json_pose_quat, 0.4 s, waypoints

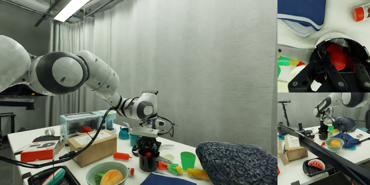R 751 56 58, -1 -1 -100, -35 94 0, 40. Camera 192 -406 429, 72 69 -3, 69 -72 1
{"arm": {"position": [0.751, 0.056, 0.058], "rotation": [0.005, 0.175, -0.984, 0.003], "gripper": 0.040}}

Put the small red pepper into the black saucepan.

{"arm": {"position": [0.755, 0.055, 0.056], "rotation": [0.002, 0.175, -0.984, -0.001], "gripper": 0.055}}
